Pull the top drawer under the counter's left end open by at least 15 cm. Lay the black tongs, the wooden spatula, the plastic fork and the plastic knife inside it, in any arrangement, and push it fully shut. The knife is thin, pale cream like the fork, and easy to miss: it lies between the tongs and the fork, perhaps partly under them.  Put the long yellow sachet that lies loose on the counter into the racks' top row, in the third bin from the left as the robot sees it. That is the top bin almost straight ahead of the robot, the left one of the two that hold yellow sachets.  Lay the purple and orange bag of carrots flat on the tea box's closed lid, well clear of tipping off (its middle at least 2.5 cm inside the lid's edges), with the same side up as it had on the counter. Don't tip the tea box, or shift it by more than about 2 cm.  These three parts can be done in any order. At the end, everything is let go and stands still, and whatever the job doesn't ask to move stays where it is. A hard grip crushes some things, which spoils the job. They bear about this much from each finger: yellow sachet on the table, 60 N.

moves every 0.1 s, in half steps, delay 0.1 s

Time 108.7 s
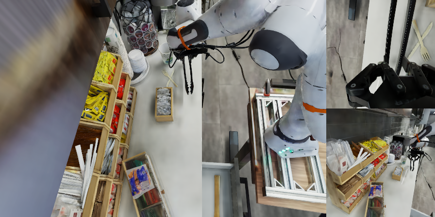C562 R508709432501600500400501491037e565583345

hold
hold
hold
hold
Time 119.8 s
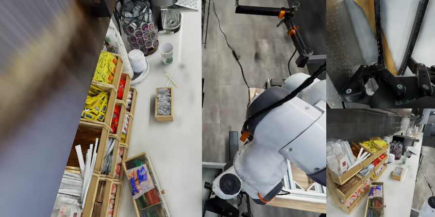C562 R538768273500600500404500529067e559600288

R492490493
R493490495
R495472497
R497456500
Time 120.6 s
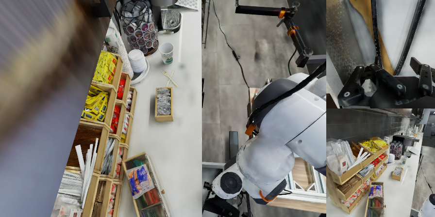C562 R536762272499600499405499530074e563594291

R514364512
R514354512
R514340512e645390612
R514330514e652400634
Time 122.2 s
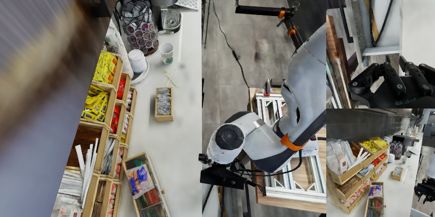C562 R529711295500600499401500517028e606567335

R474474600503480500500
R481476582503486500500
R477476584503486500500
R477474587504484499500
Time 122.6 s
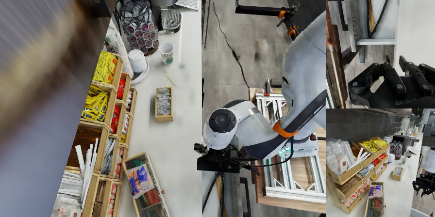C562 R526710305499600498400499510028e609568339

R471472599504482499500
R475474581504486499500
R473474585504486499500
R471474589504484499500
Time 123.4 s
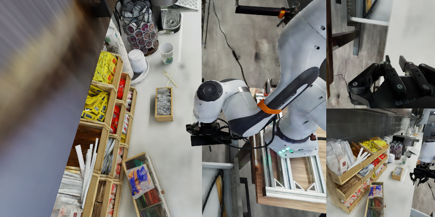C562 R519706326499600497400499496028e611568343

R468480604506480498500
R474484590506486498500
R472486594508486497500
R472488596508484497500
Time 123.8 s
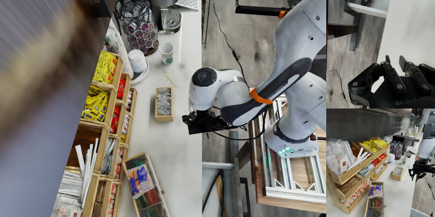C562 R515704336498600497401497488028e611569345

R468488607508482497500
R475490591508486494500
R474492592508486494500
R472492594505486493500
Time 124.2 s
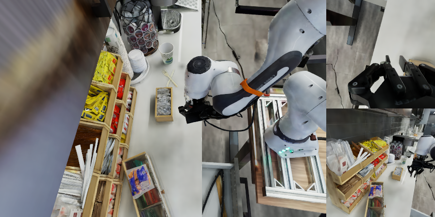C562 R511703347497600498402497481028e609569345

R467492603505484493500
R473492585505488493500
R470494585505486493500
R469494586505484493500
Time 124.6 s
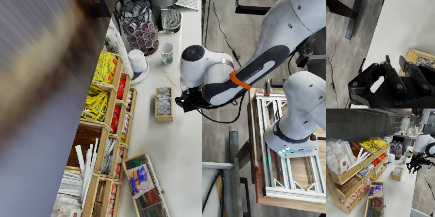C562 R508702359497600498403497475028e605569344

R465494597503482495500
R472494581505488493500
R473496585505486493500
R470498588505484493500
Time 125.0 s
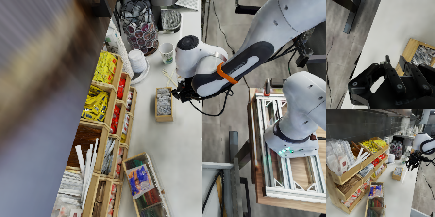C562 R504702370497600497405496468028e598569342

R466498599505482493500
R473498582507486492500
R472498586507486492500
R470500590507484492500
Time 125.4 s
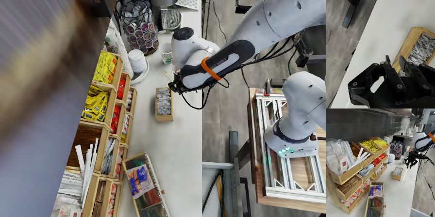C562 R500702380497600497408496462028e590570337

R468500604505482493500
R477500587505486493500
R476504585504486492500
R470506585504484492500
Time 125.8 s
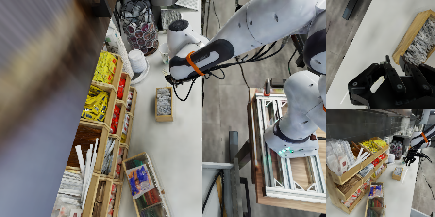C562 R496702392496600499411496455028e580573333

R465506594501482492500
R471506576501486492500
R472520578501486492500
R471530579499484493500e424550527
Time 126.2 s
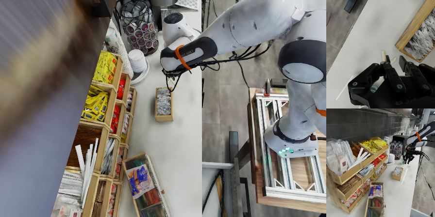C562 R492702403497600500414498449028e571578333

R467538585498484494500e423556535
R475532571498488494500
R477538561498492494500
R479540547498494494500
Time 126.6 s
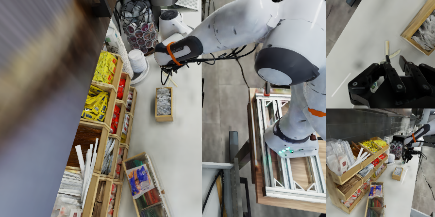C562 R489706413498600501417499444028e563583336

R478542540498496497500
R483540536
R486534534
R488526530
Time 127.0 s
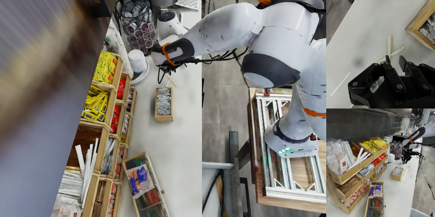C562 R487711417499600501418499443028e557588338

R489522524
R489520522
R489522519
R491522520
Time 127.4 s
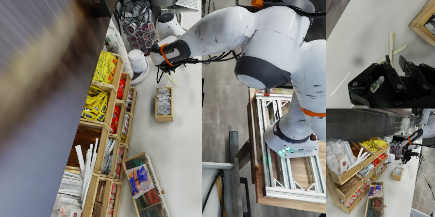C562 R486714420499600501418500443028e555590339

R492522519
R492518516
R493514513
R494510512
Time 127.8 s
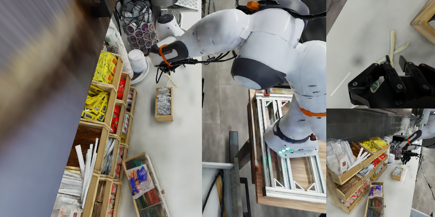C562 R486716421499600501418500443028e553592340

R495508509
R495506509
R496506508
R499504506
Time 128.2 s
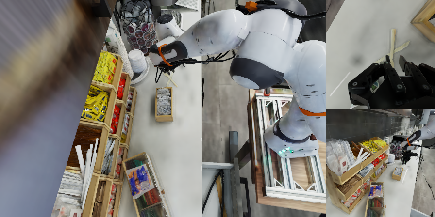C562 R485717422499600501418500443028e553593341

hold
hold
hold
hold
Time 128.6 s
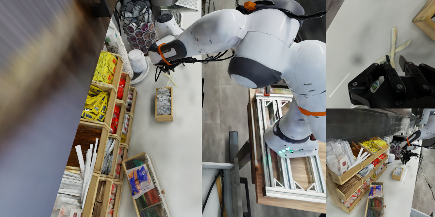C562 R485717423500600500418499442028e552594342

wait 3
R496520495500502500500
R494538492500504500500
R491552492502506499500
R493546498
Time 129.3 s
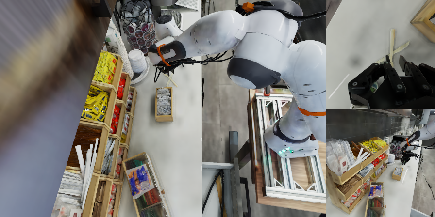C562 R485719421500600498418499443028e551594342

R492542506
R492534512506504501500
R491530515504504502500
R491520515505504503500
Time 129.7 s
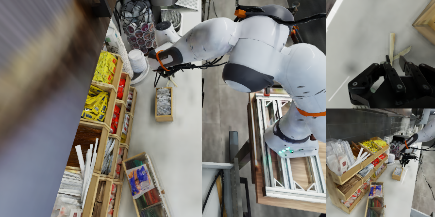C562 R485725419502600498418500443028e549598342

R492518516505504503500
R493518513505502503500
R493518511505502503500
R493518511
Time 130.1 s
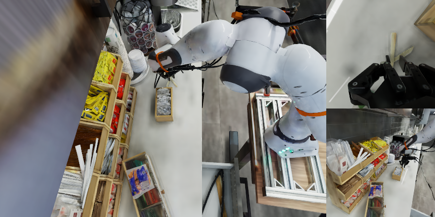C562 R484728420502600498417500444028e547599342

R494518512
R494514512
R494512512
R494508512
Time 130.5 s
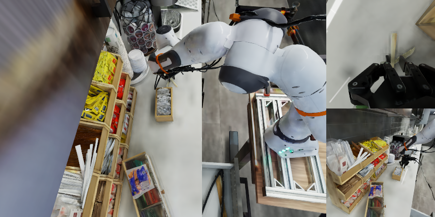C562 R485730419502600498417500444028e547600343

R494506512
R494504512
R494502512
R496502508
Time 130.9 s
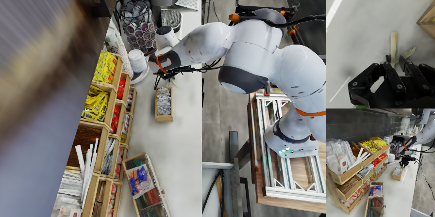C562 R484731420501600498417500445028e546601343

R498502504
hold
hold
hold
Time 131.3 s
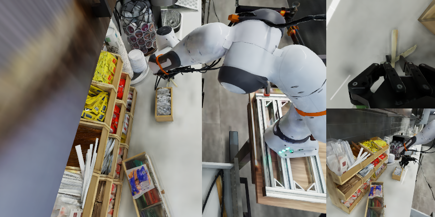C562 R484731421500600500417500445028e546601343

hold
R502500499500500500472
R502500499500500500472
R503500498500500500476
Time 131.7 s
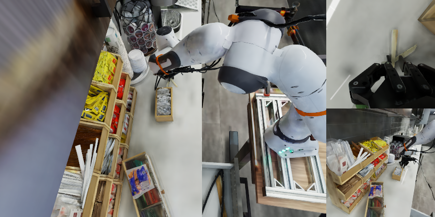C562 R484731421500600500417500445020e546601343

R503500498500500500485
R503500498500500500493
R502500499500500500493
R502500499500500500493
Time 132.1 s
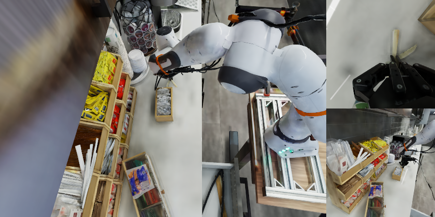C562 R484731421500600500417500445008e546601343

hold
R502494499
R502486499
R502478499
R502468499
R502452499
R504440499
R508422497
R512410493
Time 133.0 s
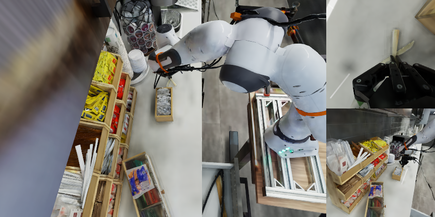C562 R482727422498600501417499444008e548599343

R516404488496500495493
R516400485495502494493
R519426485497504492493
R519450485497504492493
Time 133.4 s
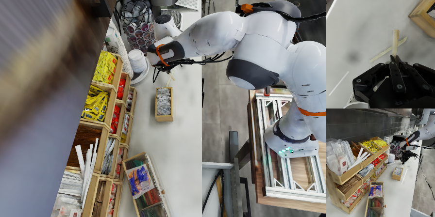C562 R481716423497600501418498443008e551594342

R519474485497504492493
R520486487498504491493
R520490489498504491493
R517488492499504493493
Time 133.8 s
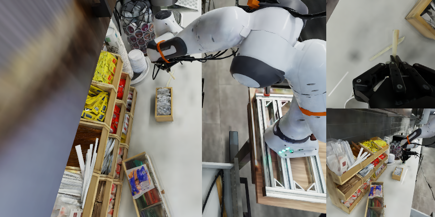C562 R482713422497600500418498443008e553592341

R512486493501504494493
R508486494
R505490496
R502496499
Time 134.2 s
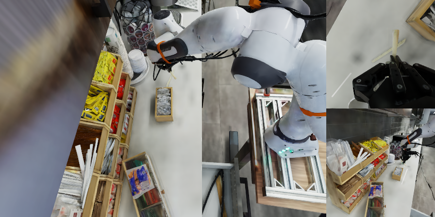C562 R484711421500600500417500444008e554592340

hold
hold
hold
hold
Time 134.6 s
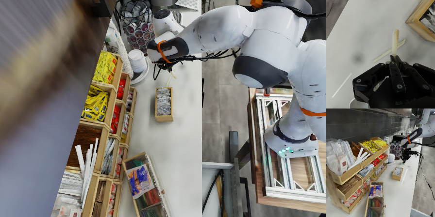C562 R484711421500600500417500445008e554591340

hold
R501500492
R504498479500502500493
R513494452500506500493
R520490428500510500493
R523486420501510502493
R526484413501510504493
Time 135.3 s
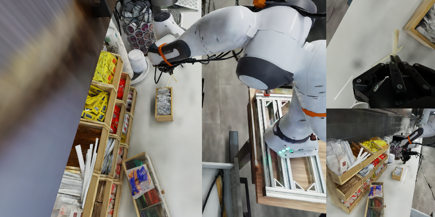C562 R486711415502600499415501447008e556589337

R529484411502512506493
R532484408502514506493
R525486429502510506493
R524486427502510506493
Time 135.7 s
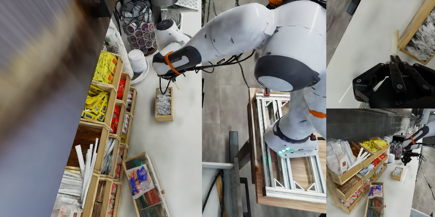C562 R490710401503600499412502452008e563583332

R524484427502510506493
R526482420502512506493
R517484435501510507493
R518484429501510507493
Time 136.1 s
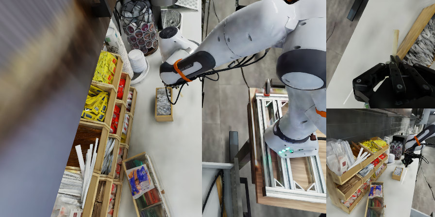C562 R494708390503600500410503456008e571578330

R520482428501512507493
R522482419501514507493
R513482433499510508493
R514482428497510510493
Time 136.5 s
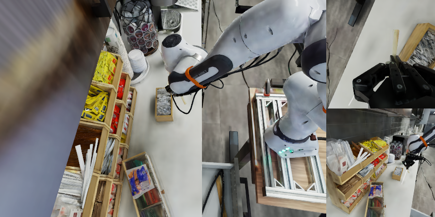C562 R498707379504600500408504461008e579573330

R516482426499512511493
R519480418500514510493
R512482432497512510493
R510482426496512511493
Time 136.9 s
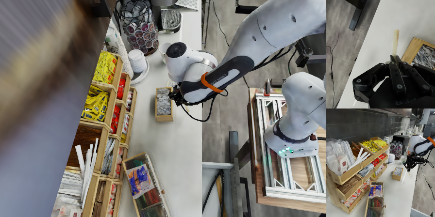C562 R502706368505600502406505466008e589570335

R510482423496512511493
R512484412497514510493
R507486428497510510493e546494520
R508486427496510508493
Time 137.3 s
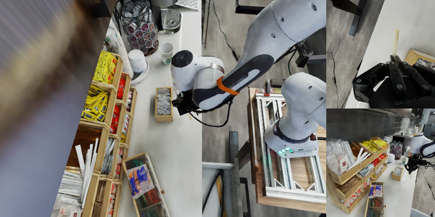C562 R505705357504600501405504470008e597569340

R510488429498512507493
R515488422499514508493
R511490440499512506493
R513490436498512507493
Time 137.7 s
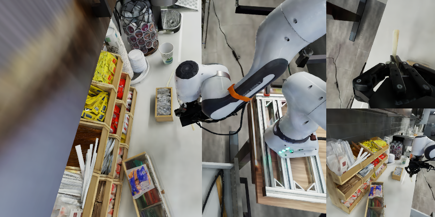C562 R508705345503600501403503475008e601569341

R513492433498514507493
R518492422499514506493
R513494439499512506493
R512494434499512506493
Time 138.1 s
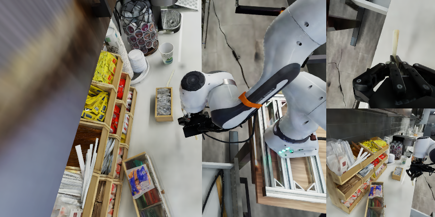C562 R512704334503600500402503480008e605568341

R514496430499514506493
R517498418499514506493
R511498433498510507493
R511500427498512507493
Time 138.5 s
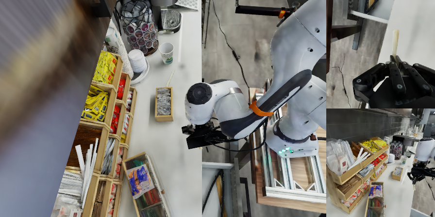C562 R515704323502600501401503485008e607568341

R512502424497512505493
R516502414498514504493
R511502427498512504493
R512504422495512504493
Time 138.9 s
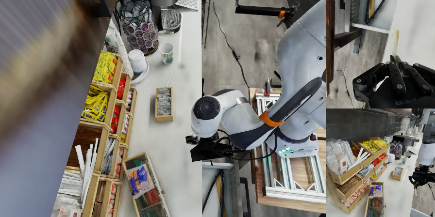C562 R519705313502600502401502490008e607568340

R514506418495514504493
R516508408495516504493
R512508424495514504493
R511510420496514501493
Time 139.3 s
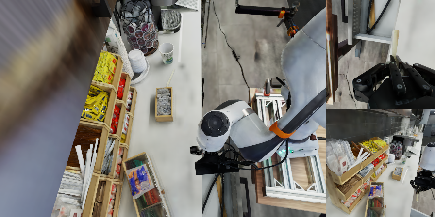C562 R522706302501600502400501495008e607568338

R511514417496514501493
R512516406496516501493
R508516423496514501493
R508518420497514500493
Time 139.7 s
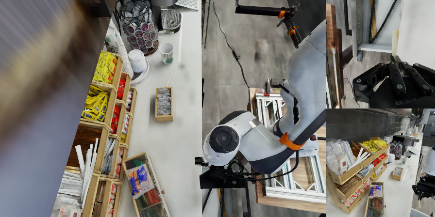C562 R526706291500600501400500500008e606567336

R507518415497514500493
R508518404498516501493
R502514419498512501493
R501516415498514501493
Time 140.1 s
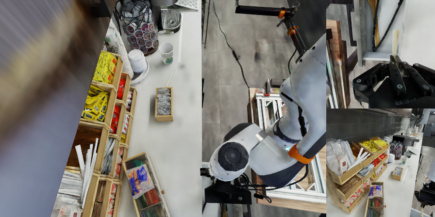C562 R530708281500600501400500505008e604567332

R502518409497514500493
R504520399497516500493
R501520415497514500493
R501536418497514500493
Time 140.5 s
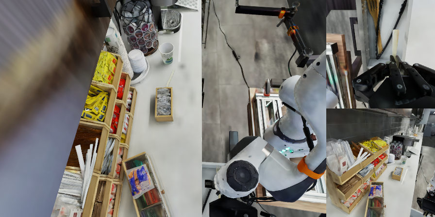C562 R533709270500600501401500510008e602568327

R499552419497514500493
R499556424497514500493
R496576434499510498493
R492590442499508498493
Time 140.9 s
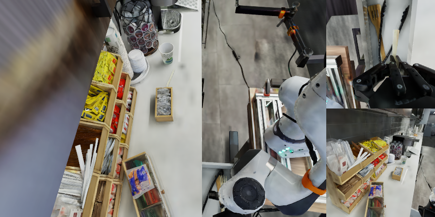C562 R536714261499600501401499515008e597569319

R488580456499506498493
R485590466
R483596472
R483582475e435540431
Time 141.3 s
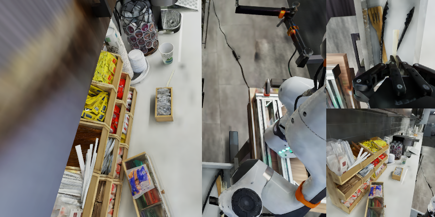C562 R537725258500600501401500516008e590572309

R483590478e430548428
R481596479
R479582481
R481590482
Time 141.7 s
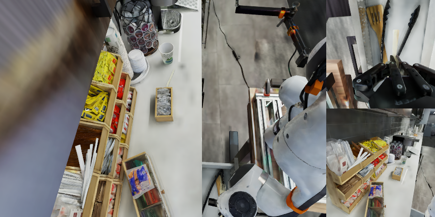C562 R537735257500600502401500516008e583577301

R482598481
R482584481
R485590484
R485592484496504501493
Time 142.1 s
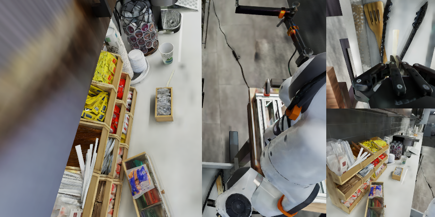C562 R536745257500600502401500516008e577582294

R486592486496504501493
R487590487496504501493
R487580487497504500493
R487570487497504500493
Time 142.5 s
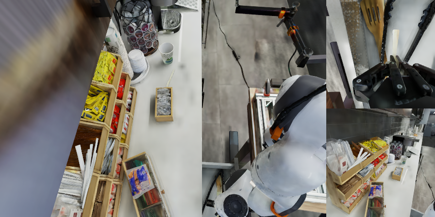C562 R536756257500600502401500515008e571590287

R487558487496506501493
R488550489496506501493
R490540490496506501493
R491536492496504501493
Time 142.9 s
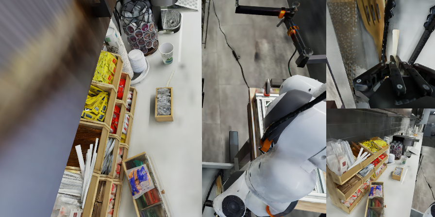C562 R536763257500600502401500516008e567596283

R493534491494504499493
R493536491494504499493
R492536493496504501493
R491532492
